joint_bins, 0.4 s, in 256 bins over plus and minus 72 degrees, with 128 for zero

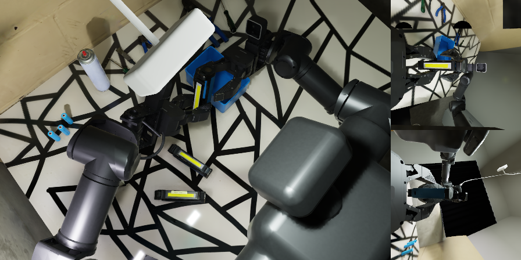R joints 10 -22 -13 -115 -47 27 82, 346 -116 314, 6 95 30, 97 1 -23, 65. L joints -80 41 -71 -115 82 58 -23, 338 -89 284, -15 -74 -66, -97 -1 23, 36. Camera 130 190 1201, 18 -22 -96, -78 -63 0

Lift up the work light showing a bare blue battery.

128 128 128 128 128 128 128 0 128 128 128 128 128 128 128 0
